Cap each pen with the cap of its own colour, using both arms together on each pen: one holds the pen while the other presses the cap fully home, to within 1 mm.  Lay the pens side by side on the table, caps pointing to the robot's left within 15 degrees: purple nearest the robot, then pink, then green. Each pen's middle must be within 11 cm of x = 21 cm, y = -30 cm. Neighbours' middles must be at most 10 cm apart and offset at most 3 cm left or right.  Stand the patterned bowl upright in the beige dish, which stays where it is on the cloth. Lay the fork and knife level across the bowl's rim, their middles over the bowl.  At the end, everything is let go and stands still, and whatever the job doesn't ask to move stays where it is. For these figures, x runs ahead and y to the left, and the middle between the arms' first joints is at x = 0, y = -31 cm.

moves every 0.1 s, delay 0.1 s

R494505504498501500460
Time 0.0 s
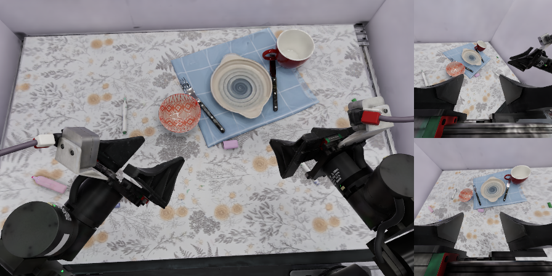C572 R539620296463532587592524531093 L477609285556509582578460452093

R488510507496502501460
R479518514490506502460
R473522519486509503485
R478515519488510503490
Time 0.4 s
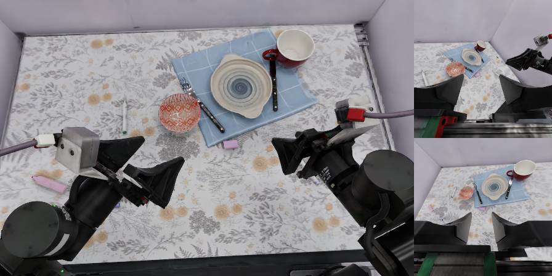C572 R534626297463540584592527528042 L477609285556509582578460452093

R479512519487512504500
R480510517487514505500
R481504516490512505500
R478512517487512504500
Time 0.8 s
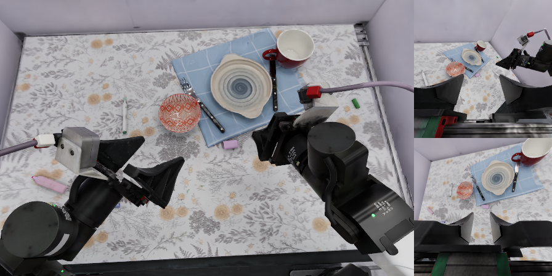C572 R525632303469553579594532516040 L477609285556509582578460452093

R478518516485513504500
R481512515487512503500
R477516515486512503500
R478518514484513503500
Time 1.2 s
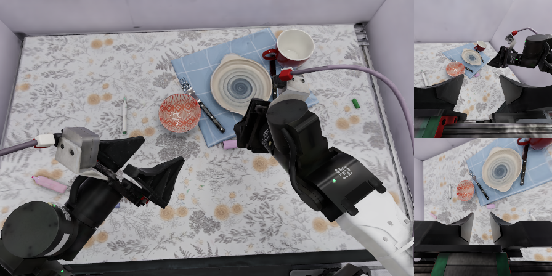C572 R518639307475564572594535502040 L477609285556509582578460452093

R480513513487511503500
R478518513485512503500
R477521511483512502500
R479515511486511502500
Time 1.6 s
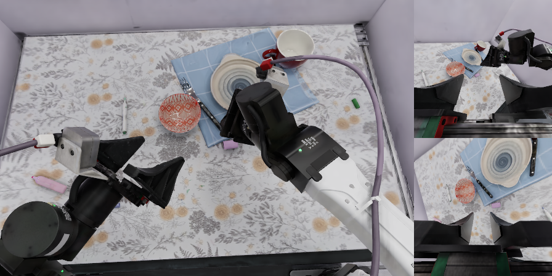C572 R510645312479574564592536488040 L477609285556509582578460452093

R477520511484510502500
R478523508482511502500
R479518507484509502500
R479520505484508503500
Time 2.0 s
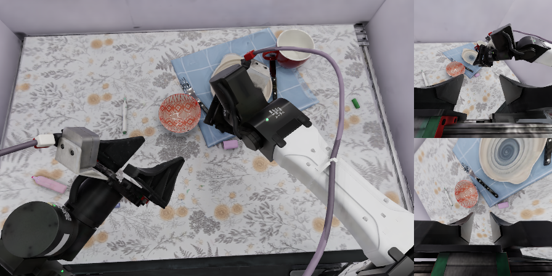C572 R502651318484582555590535474040 L477609285556509582578460452093

R483520498484507502500
R483516499486507502500
R485514499488506502500
R489512496490505501500
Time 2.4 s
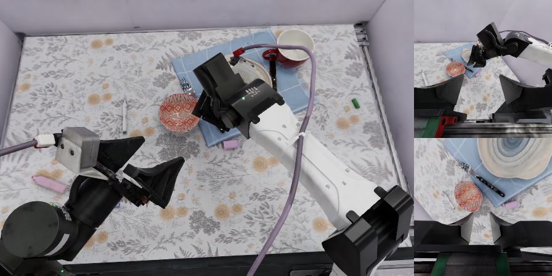C572 R497656321485588546587533464040 L477609285556509582578460452093

R492511494491503500500
R494509494493503500500
R495508495494502500500
R495509495494502500500
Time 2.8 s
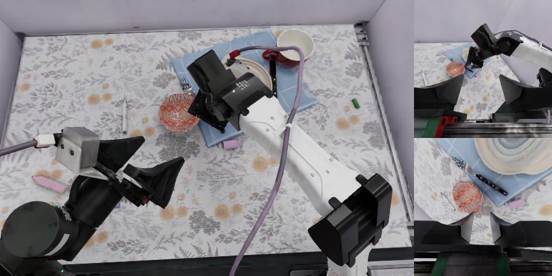C572 R496660321486590540586531459040 L477609285556509582578460452093

R495509496495501500500
R495509497495501500500
R496507496496501500500
R497504496497501500500
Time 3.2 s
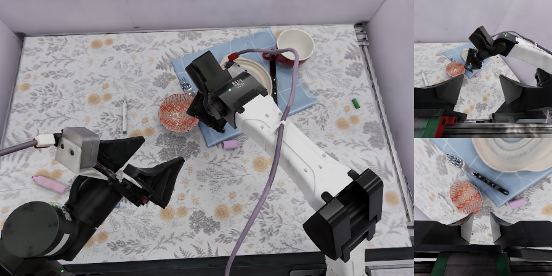C572 R494663321486592537585530457040 L477609285556509582578460452093

R498501496
R498499496
R499500496
R499500496
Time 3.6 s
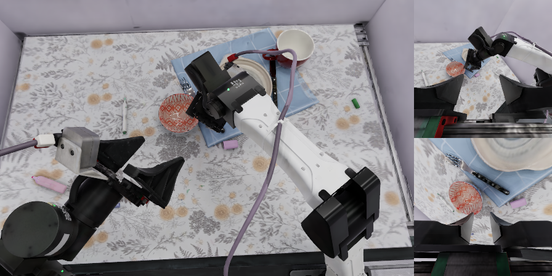C572 R494663321486592537585530456040 L477609285556509582578460452093

R499500496
R498499497
R498500498
hold
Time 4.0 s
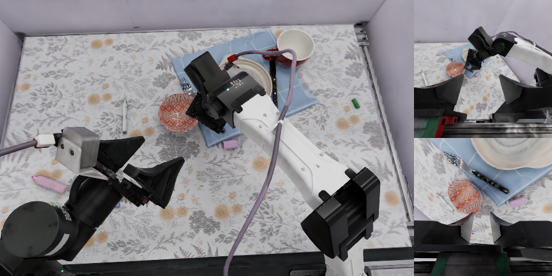C572 R494663320487592536585530456040 L477609285556509582578460452093

hold
hold
hold
hold
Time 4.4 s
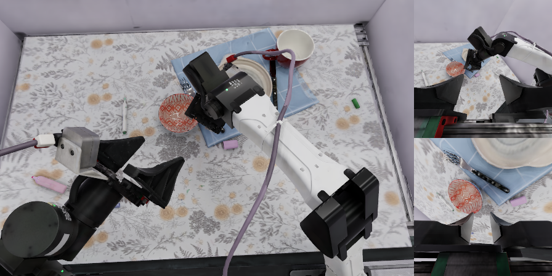C572 R494663320487592536585529456040 L477609285556509582578460452093

hold
R500507502
R500514504
R498521508
R498526510
R498527510
R499523509
